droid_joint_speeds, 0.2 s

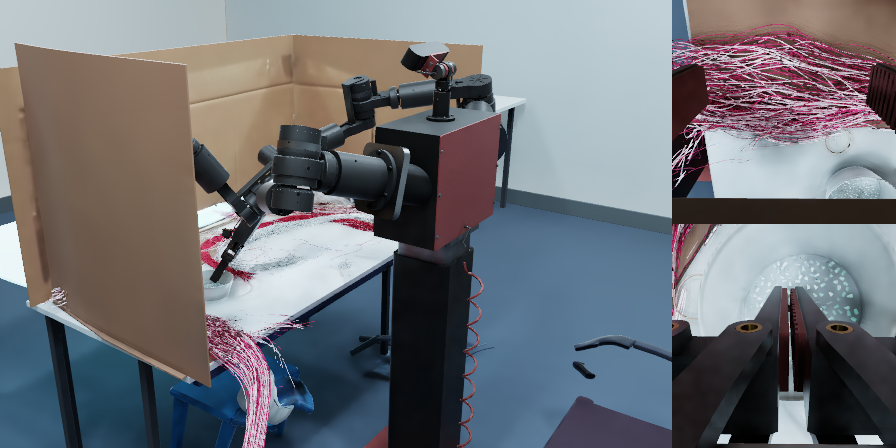R joints 0 100 2 -40 78 43 52, 488 229 55, 34 47 -82, 54 -81 -24, 2. L joints 6 106 -140 -105 86 142 -33, 372 477 193, -1 3 -100, 100 2 -1, 86. Camera -817 1438 848, 56 -76 -34, -81 -59 0

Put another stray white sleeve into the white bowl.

[0.00, 0.02, -0.01, 0.01, -0.02, 0.01, 0.02, 1.00, 0.00, 0.00, 0.00, 0.00, 0.00, 0.00, 0.00, 0.00]
